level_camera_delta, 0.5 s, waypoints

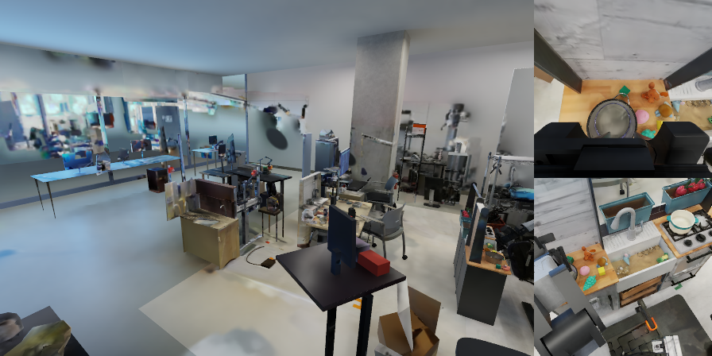R 2077 1193 2062, -42 80 44, 60 -12 79, 45. Camera 1475, 0 25 97, 100 0 0

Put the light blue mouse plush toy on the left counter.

R617526663511492512499
